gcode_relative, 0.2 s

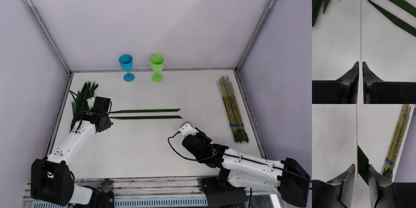R 219 -240 111, 84 -15 -52, 28 -69 67, 21. L 325 223 139, 51 16 -84, 34 -94 4, 2. Camera -132 26 985, 54 -7 -84, -14 -99 -1

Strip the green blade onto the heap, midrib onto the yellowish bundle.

T1 G91 G1 X4.1 Y-40.0 Z2.6 A7.7 B0.7 C-2.7 S10.0
T2 G91 G1 X8.7 Y30.0 Z-4.6 A-2.4 B-0.8 C-5.3 S0.0
